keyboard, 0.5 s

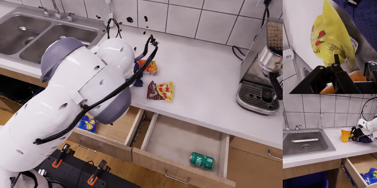R -173 722 823, 4 63 78, -20 77 -61, 36. Camera 942, 0 77 64, 100 0 0

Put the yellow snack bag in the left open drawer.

> x21
